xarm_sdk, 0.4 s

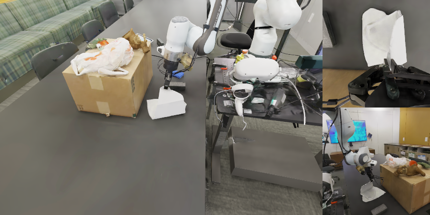R 469 241 164, 15 5 -99, -12 99 3, 9. Camera 317 1009 718, 17 -72 -67, -97 -22 -1
arm.set_servo_cartesian([469.1, 241.1, 163.7, 178.2, 9.1, -173.5])
arm.set_gripper_position(92)

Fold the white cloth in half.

arm.set_servo_cartesian([479.3, 189.3, 129.4, 177.8, 5.3, -178.0])
arm.set_gripper_position(2)
